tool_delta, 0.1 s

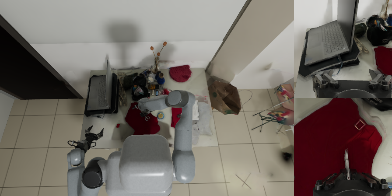R -25 1353 389, -3 100 0, 78 2 62, 9. L -384 1196 255, 19 58 79, 98 -2 -22, 89. Camera 1400, -1 92 38, 100 1 0

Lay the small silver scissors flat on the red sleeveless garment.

R501483504499500501495
